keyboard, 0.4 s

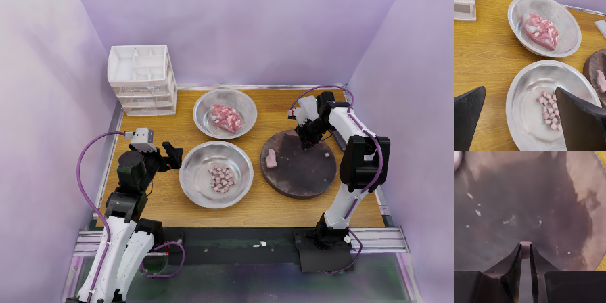R 317 883 537, -37 92 15, 59 11 80, 9. L -195 717 417, 24 25 94, 94 -30 -16, 86. Camera 965, 0 87 50, 100 0 0

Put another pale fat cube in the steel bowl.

R> a51 r19 s13 i1 x9
